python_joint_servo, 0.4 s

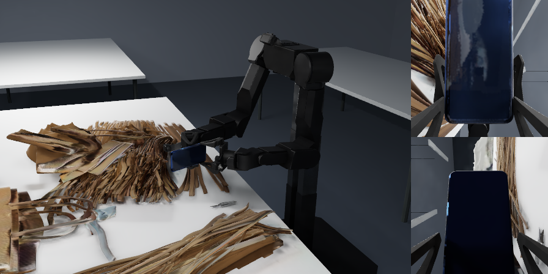R joints -26 -5 28 -66 -98 -2 46, 488 147 172, 28 96 0, 0 0 -100, 99. L joints 1 3 14 100 86 11 -58, 435 144 172, 73 -68 -1, 0 0 100, 82. Camera 982 1691 839, -32 -88 -34, -94 34 0
right.servo_j([-0.462, -0.091, 0.491, -1.155, -1.712, -0.037, 0.801])
right.gripper.move(0.099)
left.servo_j([0.025, 0.059, 0.250, 1.748, 1.505, 0.188, -1.009])
left.gripper.move(0.082)

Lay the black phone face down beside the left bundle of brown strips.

right.servo_j([-0.461, -0.091, 0.490, -1.152, -1.710, -0.032, 0.803])
right.gripper.move(0.044)
left.servo_j([0.024, 0.059, 0.250, 1.748, 1.506, 0.189, -1.009])
left.gripper.move(0.041)
